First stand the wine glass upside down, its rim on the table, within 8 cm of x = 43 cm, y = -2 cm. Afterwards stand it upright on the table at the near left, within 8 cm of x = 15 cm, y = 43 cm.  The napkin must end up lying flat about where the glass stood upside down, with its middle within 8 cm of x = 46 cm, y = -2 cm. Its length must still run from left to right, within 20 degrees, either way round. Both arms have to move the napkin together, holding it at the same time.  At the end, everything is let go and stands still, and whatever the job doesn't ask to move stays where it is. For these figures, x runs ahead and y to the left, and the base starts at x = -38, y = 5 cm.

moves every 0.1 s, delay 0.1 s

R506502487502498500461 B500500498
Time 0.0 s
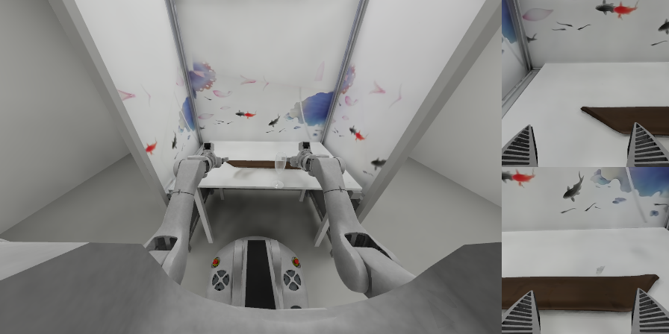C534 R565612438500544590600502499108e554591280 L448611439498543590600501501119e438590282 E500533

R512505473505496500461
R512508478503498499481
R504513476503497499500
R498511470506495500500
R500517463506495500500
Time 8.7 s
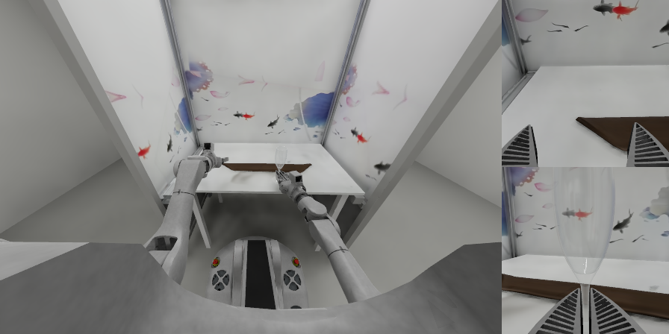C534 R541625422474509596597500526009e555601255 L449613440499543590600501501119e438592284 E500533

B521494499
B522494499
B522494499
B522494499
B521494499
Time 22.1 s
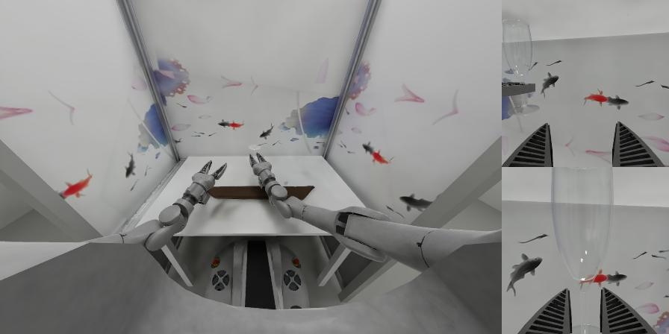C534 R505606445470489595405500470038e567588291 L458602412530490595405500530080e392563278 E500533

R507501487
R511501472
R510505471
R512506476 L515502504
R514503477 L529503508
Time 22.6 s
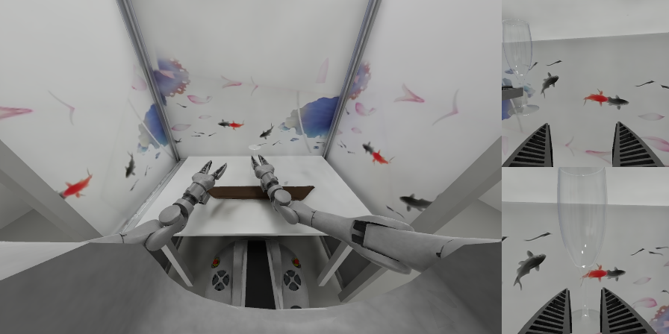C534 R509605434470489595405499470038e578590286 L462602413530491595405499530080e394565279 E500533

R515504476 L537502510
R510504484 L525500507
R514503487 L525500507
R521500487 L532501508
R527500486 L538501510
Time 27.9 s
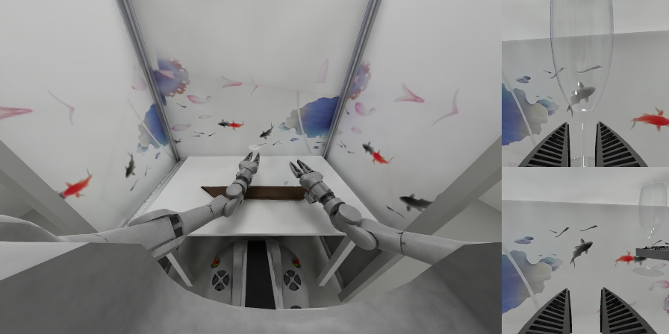C534 R558600412470490595405500470038e618576262 L509606446530490595405500530030e439575307 E500533

L499499501500500500492
L499500500500500500492
L500500500500500500492
L500500500500500500492
L500500500500500500493
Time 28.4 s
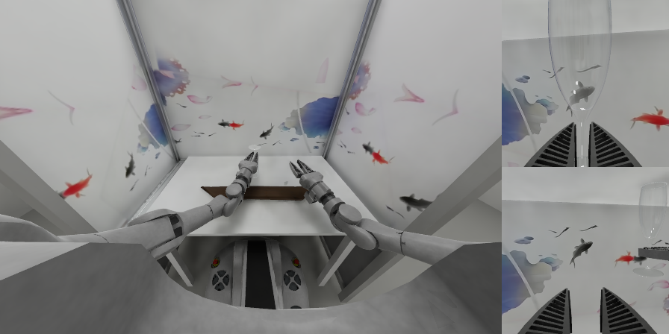C534 R558600412470490595405500470038e618576262 L509606446530490595404500530013e439575307 E500533

L500500500500500500495
L500501500500500500495
L500501500500500500495
L500500500500500500495
R503500499496501506540 L500494500500500500506
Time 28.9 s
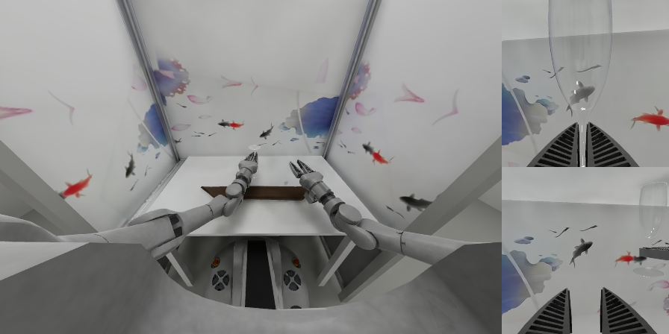C534 R559600412471490595404498471047e618575262 L509605446530490595405500530009e437575307 E500533

R505501498493501513540 L500488500
R505502496492501515522 L497482499
R506501495492501516505 L496477499
R505500495492501516500 L493480498498499492500
R505500495493502516500 L490485496495498485500
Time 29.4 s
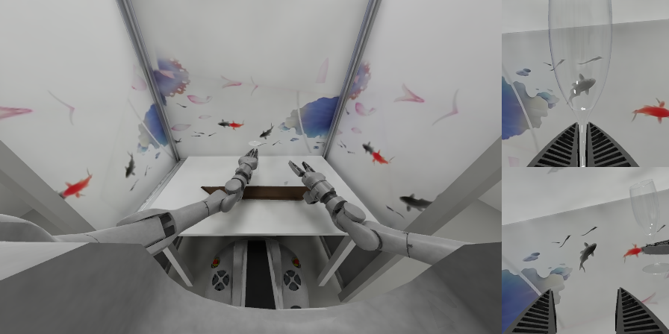C534 R563600411476496597409466476078e620573259 L507596446528490595405508529009e431575305 E500533

R505500495493502516500 L490492492494498483500
R505501496493502516500 L488494491494498483500
R506500496493503516500 L485496489494498483500
R505500495493503517500 L483497488495498483500
R505500495494503517500 L481498487495497483500
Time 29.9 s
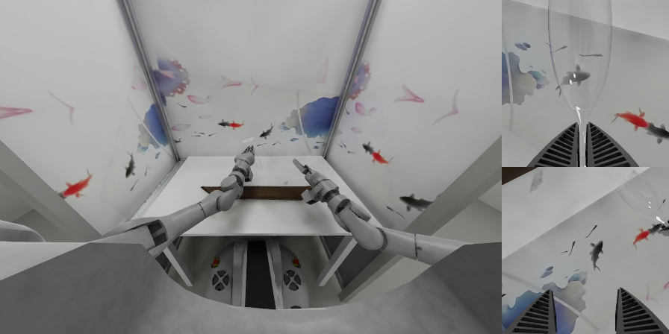C534 R566600409481502598422440486078e622571257 L501593442523493597410538524009e426578299 E500533

R505501495494503516500 L481497486496497482500
R505501495494503516500 L479498485496497482500
R505501495494503517500 L478500484496498482500
R506501495494504517500 L476500482496498482500
R505501495495504516500 L475501482497497482500
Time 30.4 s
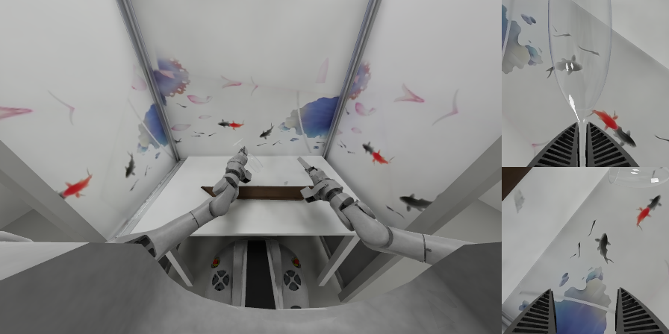C534 R570600407487508599446416500078e624570255 L488591434515495599429569514009e421583289 E500533

R505501496495504516500 L474502481497497482500
R505502496495505517500 L473503480497497482500
R505502495495505517500e496507491 L472503480497497483500
R504504495495505517500e495508490 L472504480497497482500
R500513492494504518500 L470504479498497482500
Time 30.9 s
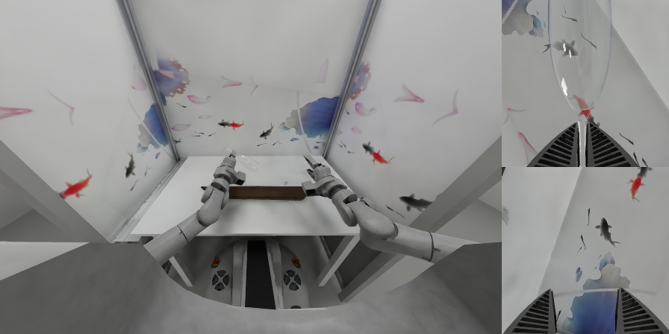C534 R574600406493513599476404511078e623571252 L473592426508497600456589506009e415586276 E500533

R501509494495504518500 L470505478498497482500
R502506494496505517500 L470506478498497483500
R501507494496506517500 L470506478499496483500
R500506496497504511500 L481505486499498490500
R501505497497503511500 L482505486499498489500
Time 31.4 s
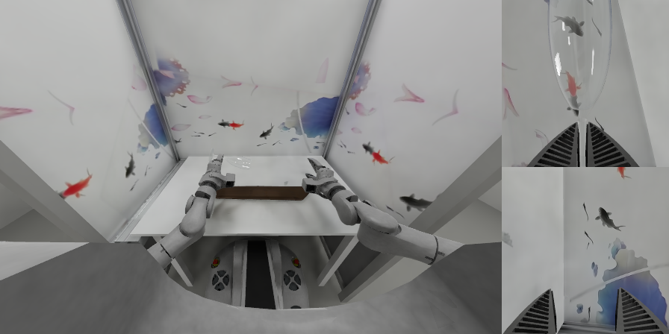C534 R576603404497518598501402518078e620574249 L461594418503498600480598502009e411588264 E500533

R504505497497505515500 L474504482499497485500
R499505496498503510500 L483504485499498490500
R498506496498503510500 L483505485499498490500
R503504497497506515500 L474505483500497485500
R501504497498504511500 L483504486500498490500
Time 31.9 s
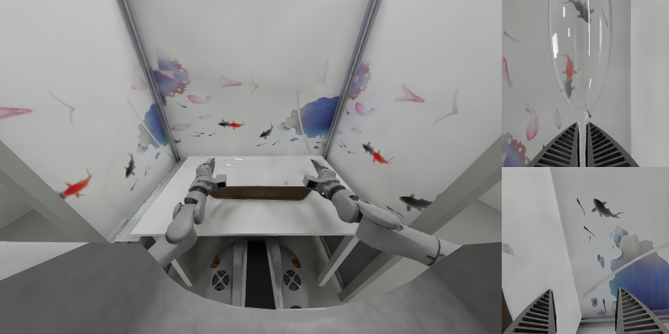C534 R579604403502522597527406521078e616579246 L447596410497499600505600501009e409588253 E500533

R501505497498504511500 L485507485499498489500
R503506497498506515500 L476505482500497484500
R500504497499504511500 L484505486500498490500
R500505496498504511500 L485507485500498489500
R503504497498506515500 L476506483500497484500
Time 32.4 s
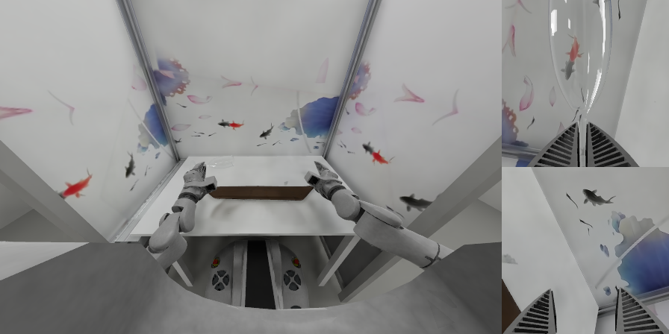C534 R580606402504525597545413521078e611584244 L438598404493501600525597501009e408588243 E500533

R501505497498505511500 L484506487500498490500
R501505497498505511500 L486507486500498489500
R503504497498507515500 L476507483501497484500
R501504497499505510500 L484505487501498490500
R501505497499505511500 L486508486500498489500
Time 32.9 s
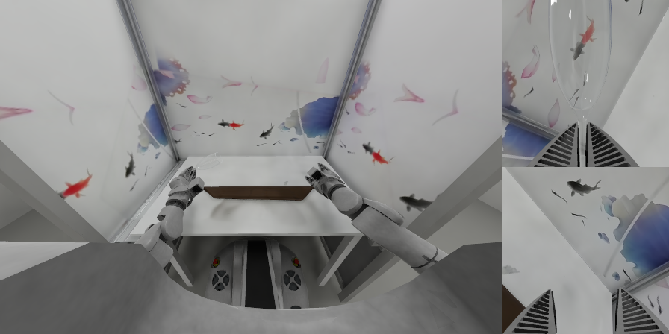C534 R582608400509530595566427517078e601591242 L426601397488503599548588503009e410587231 E500533

R504505497498507516500 L477508483501496484500
R505505497498509518500 L474510481502495482500
R503506496499510518500 L475512481502496482500
R503505496499510518500 L475514481501496482500
R503505497499509518500 L476514482501495482500
